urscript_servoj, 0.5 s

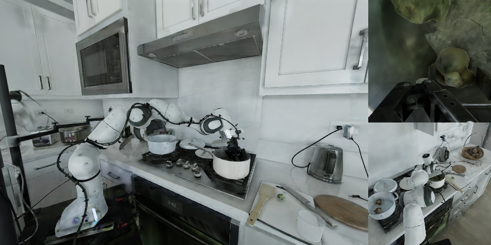R joints -6 43 -25 -70 1 128 -16, 731 -375 85, 15 -37 -92, 16 92 -34, 50. Camera 61 -819 459, 54 83 -16, 84 -55 -1
servoj([-0.1065, 0.7447, -0.4449, -1.2281, 0.0148, 2.2384, -0.2848])
rq_move(107)

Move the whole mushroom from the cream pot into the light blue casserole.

servoj([-0.1193, 0.7697, -0.4412, -1.1949, 0.0218, 2.2328, -0.2946])
rq_move(106)
